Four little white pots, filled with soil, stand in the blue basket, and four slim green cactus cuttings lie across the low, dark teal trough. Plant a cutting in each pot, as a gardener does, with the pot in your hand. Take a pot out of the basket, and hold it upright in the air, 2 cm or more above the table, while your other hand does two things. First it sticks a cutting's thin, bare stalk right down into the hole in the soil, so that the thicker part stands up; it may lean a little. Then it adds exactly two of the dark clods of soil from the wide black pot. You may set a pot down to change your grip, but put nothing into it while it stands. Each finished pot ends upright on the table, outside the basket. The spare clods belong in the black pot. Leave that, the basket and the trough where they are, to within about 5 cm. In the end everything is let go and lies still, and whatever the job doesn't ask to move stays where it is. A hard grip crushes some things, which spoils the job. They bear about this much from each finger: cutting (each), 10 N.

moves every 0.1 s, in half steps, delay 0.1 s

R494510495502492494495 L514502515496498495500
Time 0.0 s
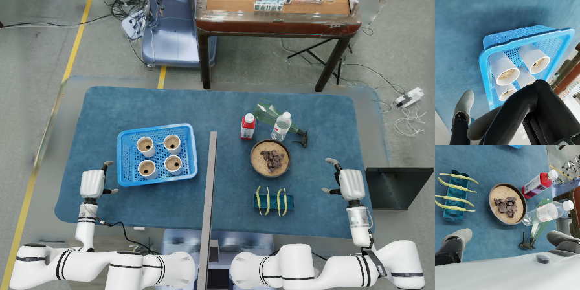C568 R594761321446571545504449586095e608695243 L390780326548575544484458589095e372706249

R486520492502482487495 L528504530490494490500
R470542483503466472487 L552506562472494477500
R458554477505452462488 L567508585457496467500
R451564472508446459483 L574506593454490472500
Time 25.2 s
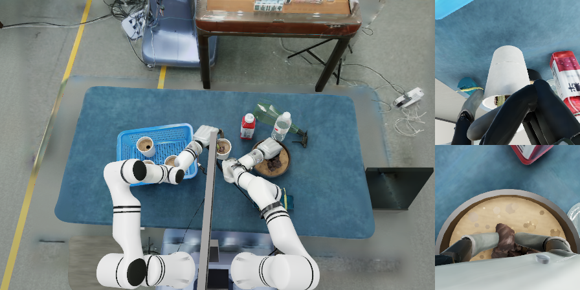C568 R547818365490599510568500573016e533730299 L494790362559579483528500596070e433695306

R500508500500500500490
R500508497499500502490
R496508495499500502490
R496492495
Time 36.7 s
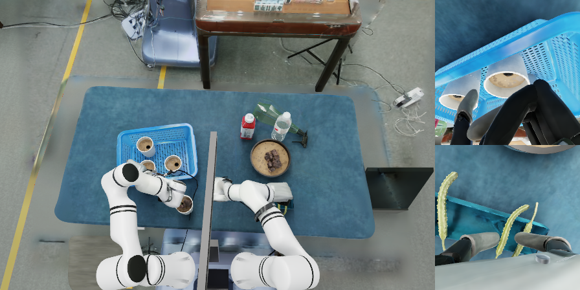C568 R558813312514599495595489530019e527730297 L414800340518587546407500536086e425707306

R500514500 L499512502
R500514500 L499512502
R502514501 L500512500
R502514501 L500514500
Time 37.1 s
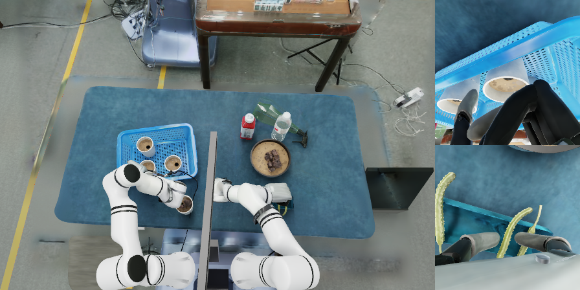C568 R558816312514599495595489530019e526732296 L414802340518587546407500536086e425709306

R500514500 L500512500
R500508500 L500512500
L500514500
L500512500
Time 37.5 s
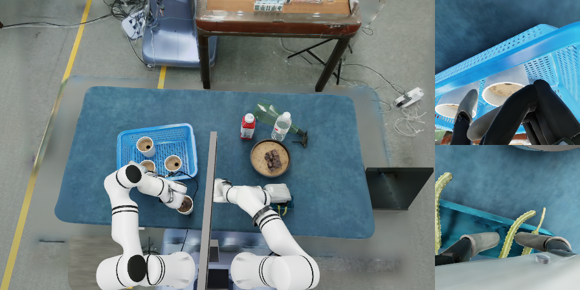C568 R558818312514599495595489530019e525734295 L414804340518587546407500536086e426711306

L500512500
L500514500
Re493492503 L500512500
Re493492503 L500506500
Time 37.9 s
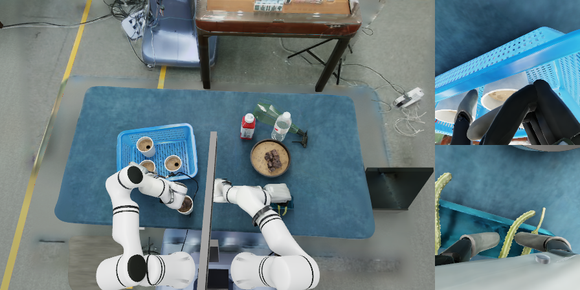C568 R558818312514599495595489530019e525734295 L414806340518587546407500536086e426713305

hold
hold
hold
hold
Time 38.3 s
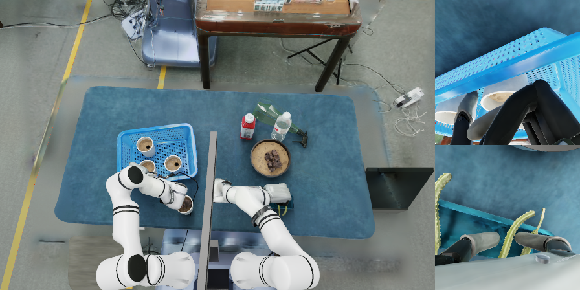C568 R558818312514599495595489530019e524733295 L414807340518587546407500536086e426713305

hold
hold
hold
R500500500500500500490 L500500500500500500460
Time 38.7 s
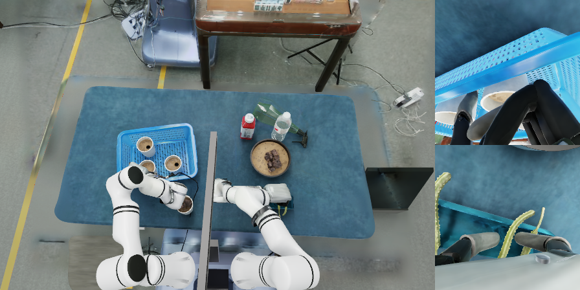C568 R558818312514599495595488530019e524733295 L414807340518587546407500536086e427713305

R500500500500500500490 L500500500500500500460
L500500500500500500476
L500500500500500500479
L500500500500500500479
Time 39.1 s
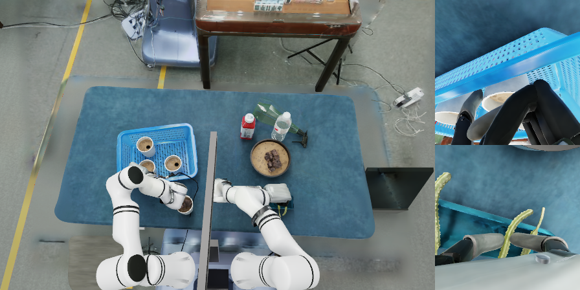C568 R558818312514599495595488530006e524733295 L414807340518587546407500536070e426713305

L500500500500500500479
R500480500 L500482500
R500460500 L500464500
R490432510506490512500 L499420504
R479416519512478524500 L501388506
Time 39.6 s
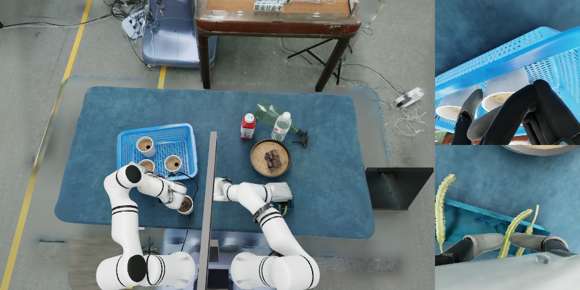C568 R558812313512599497595489530006e527727298 L414803339519587545407501536070e425709305

R465432534517464534500 L501368506503502502490
R456460544523456544500 L506366499502504504490
R451474551524454549500 L552426510502526514490
R454474553521454550500 L598486524503546520490e573522515
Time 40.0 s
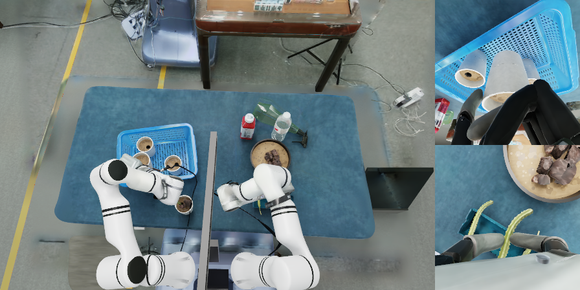C568 R551801321485598513585506552006e539706305 L416780340517588545408498540070e424692304

R454472558522454548500 L630512532500554517490e584536514
R454470558522454548500 L624496540501548516490
R453466555522454548500e624468471 L623482549505544511490
R454460551524456549500e632480457 L621478550504542508490
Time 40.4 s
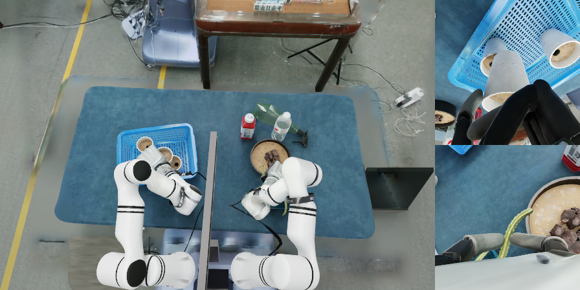C568 R541794333447583517558521579006e558694303 L439780346521590538428489568070e439695306

R455454539527458549500 L619476554506540509490
R456452530528458547500 L621474555507540507490
R458448514533458546500 L621488555507546510490
R463442508537460544500 L619502554508552513490
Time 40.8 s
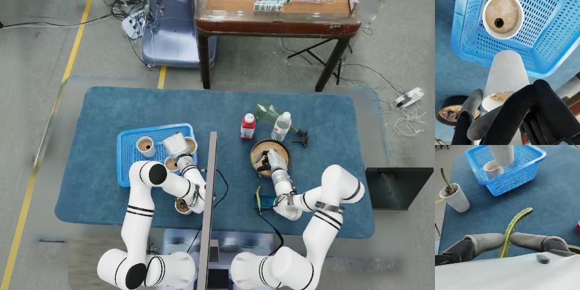C568 R531784342417555511525518595006e582694292 L463776357526591533452482586070e449695304

R461438496540460544500 L598546536508558520490e528548498
R460436491543460543500 L576578525509560526490e522572501
R461442486542460540500 L549594508506552526490
R463446490540462536500 L536584504505544524490
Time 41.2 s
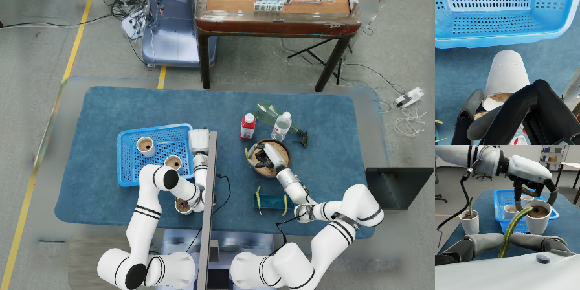C568 R523771343403523499497494600006e595705281 L481787363524593528492474596070e455703303

R472462497530472524500 L526554504504530515490
R480478500519482514500 L521530505503520510490
R489490502510492507500 L511506508504510505490
R494496498 L503500502
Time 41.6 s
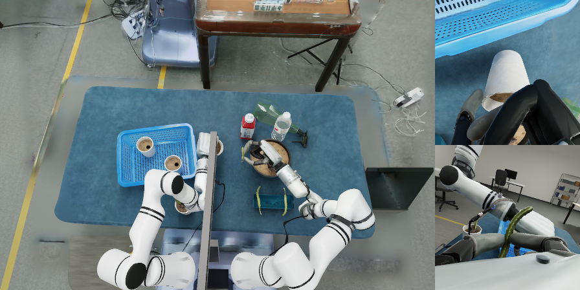C568 R519764342401509485484476596006e595714280 L486797364520595525512472595070e457711302

L500496503
L500496503
L500496503
L500494503
L500496503
L500496503
L500496503
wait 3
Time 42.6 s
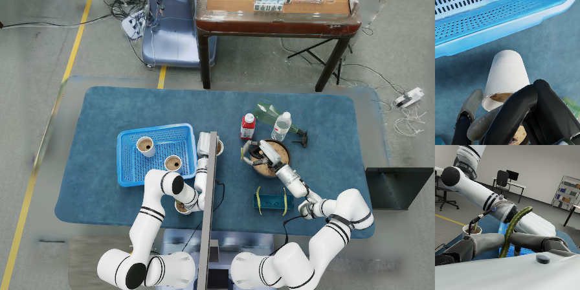C568 R518764342402508484482474595006e595715280 L486797364520595526514471595070e457712302

hold
R489498512503506500500 L508496496491508489490
R480496525506510499500 L516492494482516477490
R455490549510520500500 L522482494465522467490
R434486571516530499500 L529476491452524461490
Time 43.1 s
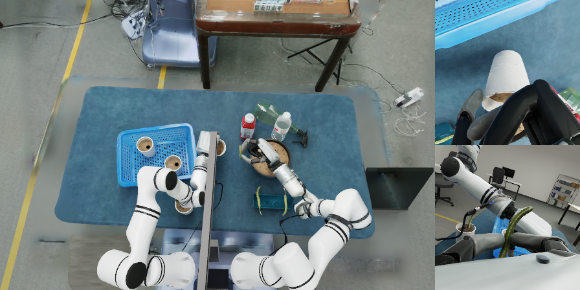C568 R515764346401511491488470595006e593718281 L490795363533593514519479596070e451706304

R421488562512526504500 L525476493459518471490
R423494548509522504500 L519484491469512485490
R433508531506514502500 L513494492483506493490
R438516517505508504500 L506498499495500496490
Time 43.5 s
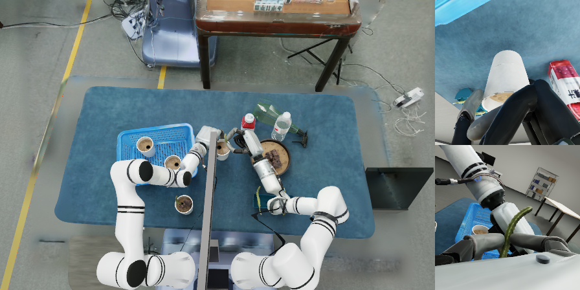C568 R503763357401512508503462592006e584729286 L494792362548587488527498596070e438695306

R466530510 L500504497
R484538506 L502502497
R499538504
R496520499
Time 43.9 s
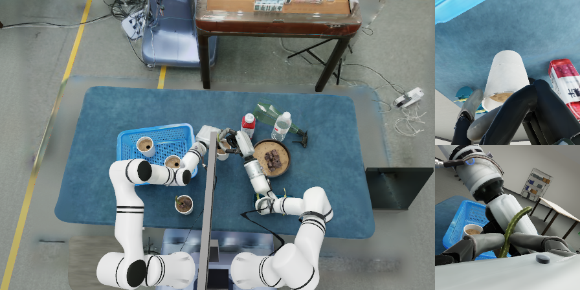C568 R495769360401510512507460591006e575737287 L494791362549586487527499596070e437694306

R497504500
hold
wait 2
R503502502495504506500
R508504506491510513500
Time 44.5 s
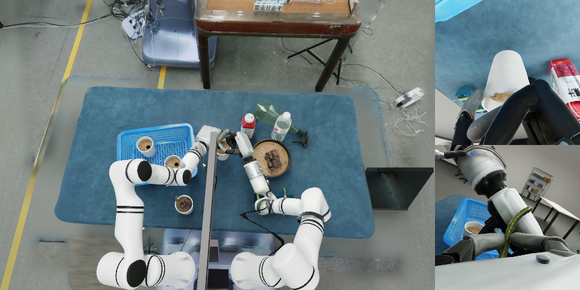C568 R495771360401510512507460591006e574739287 L495791362549586487527500596070e437694306

R508504506491510513500
R508504506492510514500
R510506507491512516500
R510510507492512514500
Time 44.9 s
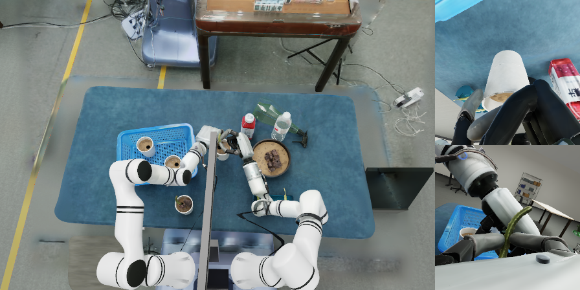C568 R496771361402502518517467593006e573741286 L495791362549586486527500596070e437694306

R506510505495506506500
R503514502
R503514502
R500516500
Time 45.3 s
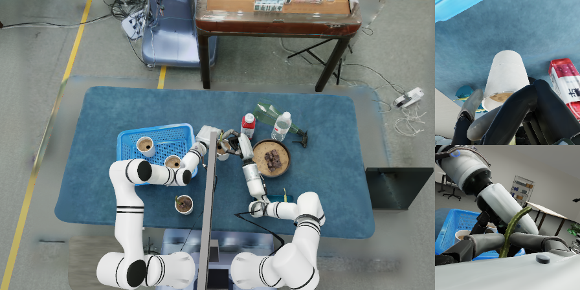C568 R497773362403498522522470593006e571744285 L495791362549586486527500596070e437694306

R498516499
R498516499
R498516499
R497516500
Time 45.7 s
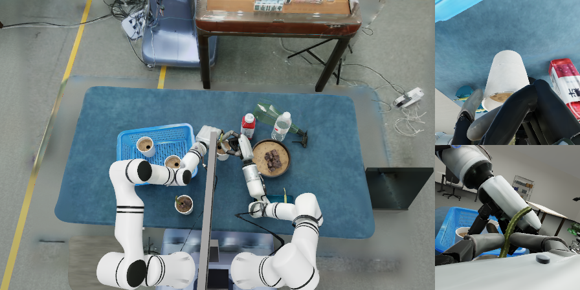C568 R497776362403497522522470593006e570745284 L495791362549586486527500596070e437694306

R500500500
R500500500500500500500
hold
hold
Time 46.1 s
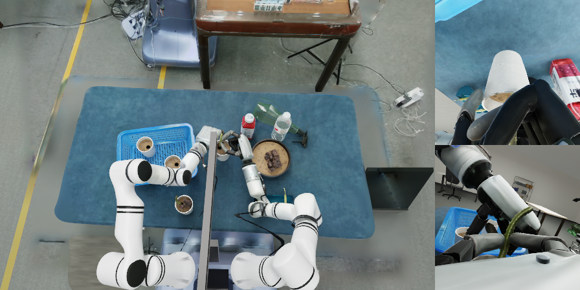C568 R497776362403497522522470593006e569745284 L495791362549586486527500596070e437694306

hold
hold
R500496497
R500490497
R501490498
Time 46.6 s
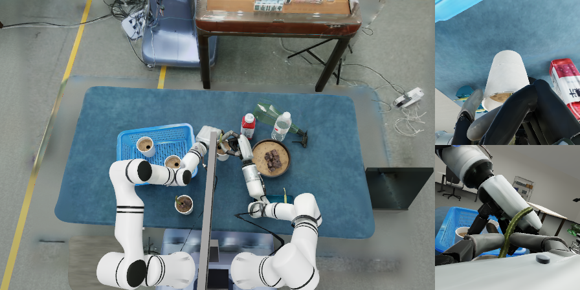C568 R497776362403497522522470593006e569746284 L495791362549586486527500596070e437694306

R506496495
R507498490
R505500489
R502504494
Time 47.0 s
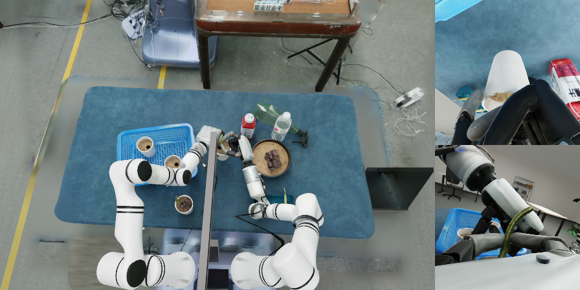C568 R498775361403497522522470593006e570745284 L495791362549586486527500596070e437694306

R503510500
R502512501
R500514500
R500514500
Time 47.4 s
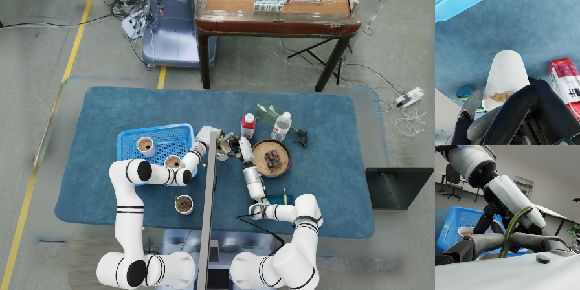C568 R498777360403497522522470593006e570746283 L495791362549586486527500596070e437694306

R499514502
R497514500
R496514499
R498512499
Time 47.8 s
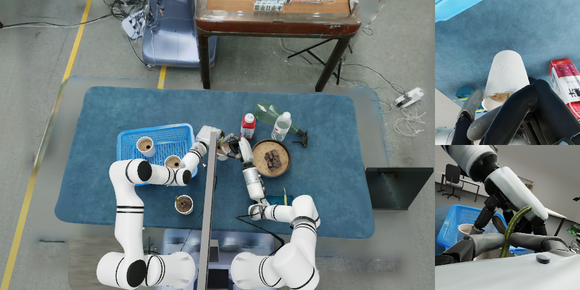C568 R498779361403497523522470593006e568747283 L495791362549586486527500596070e437694306

R498506499e490498507
Re494496508
hold
hold
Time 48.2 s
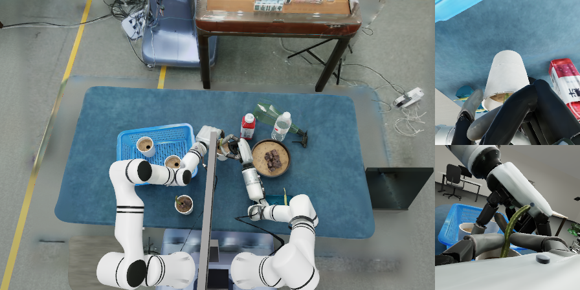C568 R497781360403497522522470593006e566748284 L495791362549586486527500596070e437694306

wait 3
R502500501500500500516
R502500501500500500516
R502500501500500500508
hold
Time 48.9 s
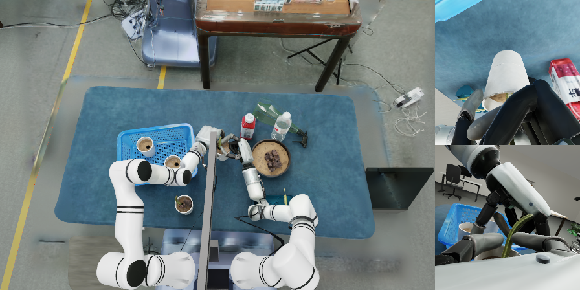C568 R498781360403497522522470593011e567748284 L495791362549586486527500596070e437694306

hold
hold
R518494496
R537486492
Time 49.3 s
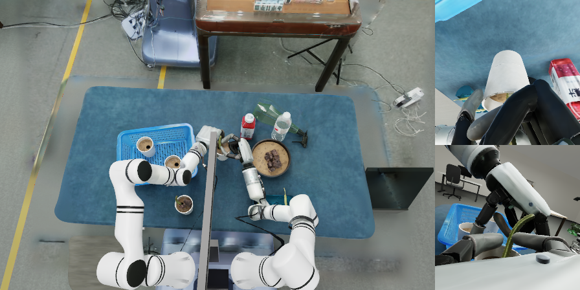C568 R498781360403497522522470593011e568746284 L495791362549586486527500596070e437694306

R570494491491504481508
R590506491482508463508
R592526502472510450513
R574542507467510444511
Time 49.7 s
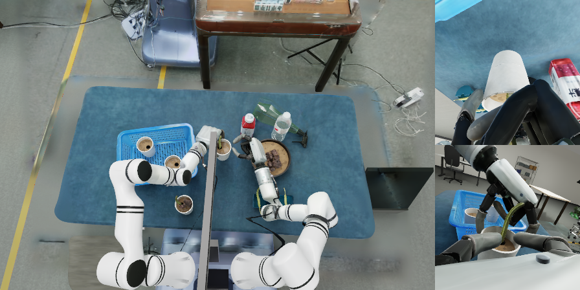C568 R513781359405518525520473594017e580736284 L495791362549586486527500596070e437694306

R566546508465510443514
R566546511465512443511
R567544509465512443514
R566542508468514442511
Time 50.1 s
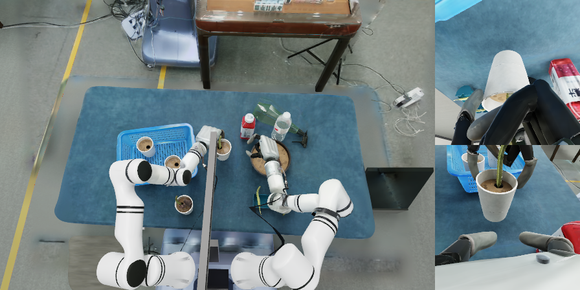C568 R528792361426563522519488598031e583719291 L495791362549586486527500596070e437694306

R564544504472516440514
R560546502474516437511
R553552501478516442510
R547560499480516446507
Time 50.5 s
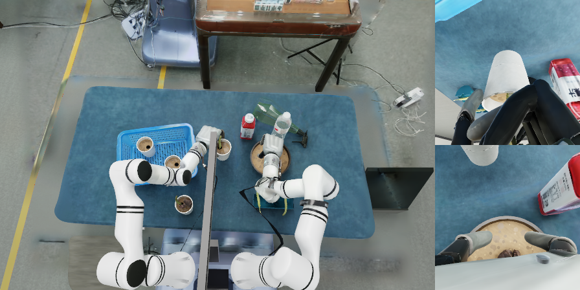C568 R542801363463592512526498597043e570710300 L495791362549586486527500596070e437694306

R534552497484512464505
R516536499491506481500
R507518500496502492500
R500508497
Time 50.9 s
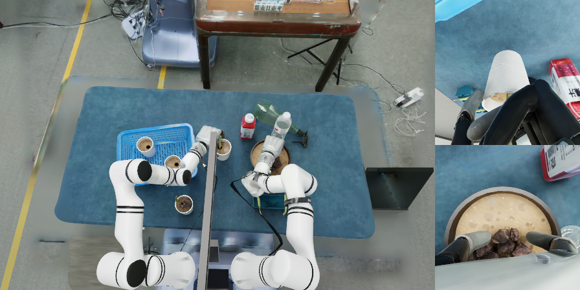C568 R548810363486599505532500595046e557715303 L495791362549586486527500596070e437694306

hold
hold
R498508499
R498514499
R498518499
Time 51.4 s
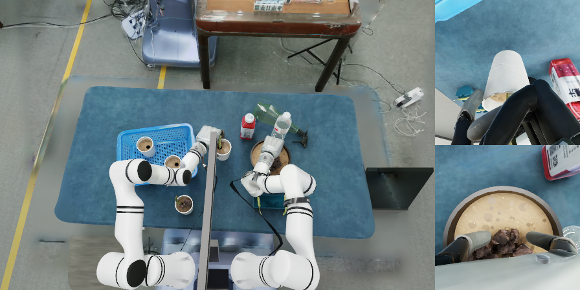C568 R548811363487599505532500595046e557716303 L495791362549586486527500596070e437694306

R501518498
R501516498
R500516497
R498512499
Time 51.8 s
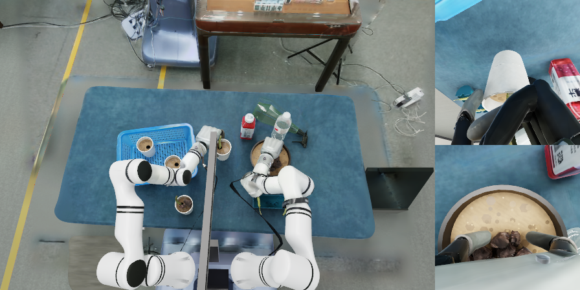C568 R548813363487599504532500595046e556718303 L495791362549586486527500596070e437694306

R500512497
R501514498
R501518498
R498512499
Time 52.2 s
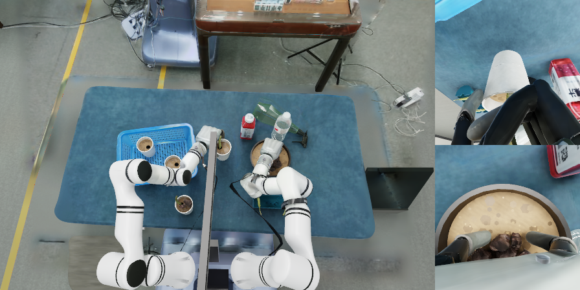C568 R548816363487599504532500595046e555720303 L495791362549586486527500596070e437694306

R498504499
hold
hold
R501504498500500500473
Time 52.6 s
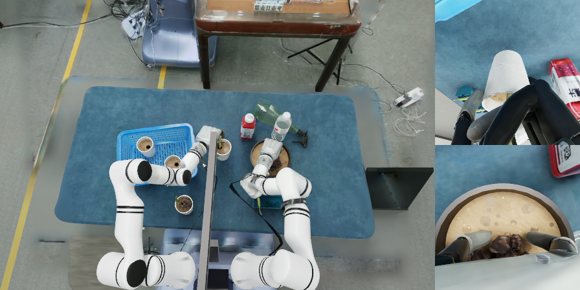C568 R548817363487599504532500595046e555722302 L495791362549586486527500596070e437694306

R501508498500500500473
R501512498500500500473
R498512499500500500489
R498510499500500500487
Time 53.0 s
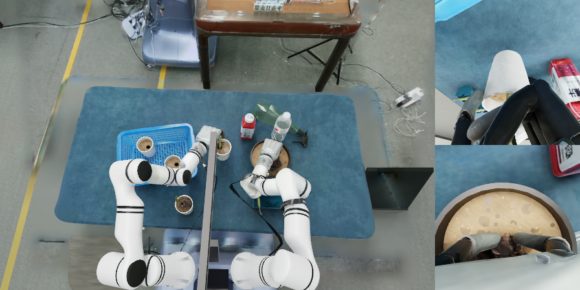C568 R548818363487599505532500595013e555723302 L495791362549586486527500596070e437694306

R500508500500500500493
R501506498
R501504498
R501480498
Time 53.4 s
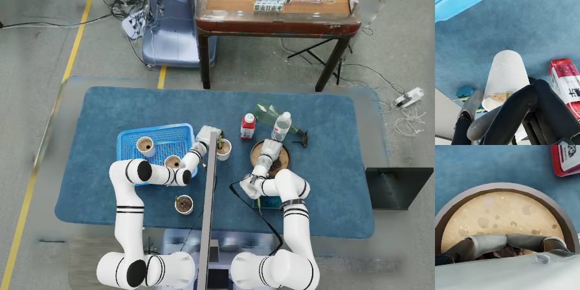C568 R548819363487599505532500595000e554723302 L495791362549586486527500596070e437694306

R501458498
R500424503500502500500
R497404500500504500500
R498416503501506498500
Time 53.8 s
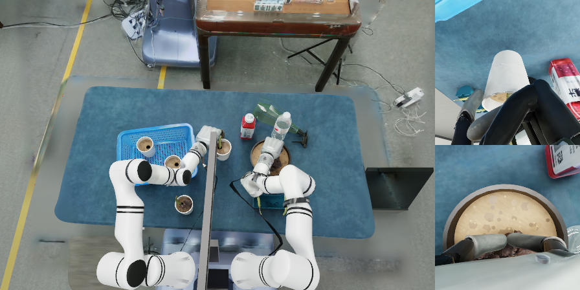C568 R548809362487599504533501594000e557716303 L495791362549586486527500596070e437694306

R497444500
R497476498
R500492500
hold
